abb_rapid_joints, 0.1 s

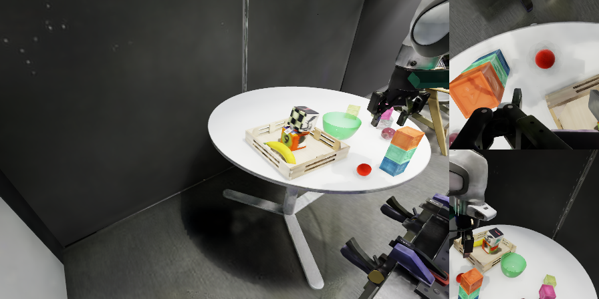R joints -17 -6 -8 -149 -2 144 13, 398 -177 198, 1 0 -100, 59 80 0, 74. Camera 215 545 525, 67 -47 -57, -59 -81 -4
MoveAbsJ [-16.6,-5.7,-7.8,-149.3,-1.8,143.9,13.1], vmax, fine, tool0;
g_MoveTo 74.2;

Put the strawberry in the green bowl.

MoveAbsJ [-16.2,-0.1,-6.6,-150.1,-1.6,150.0,24.9], vmax, fine, tool0;
g_MoveTo 74.7;
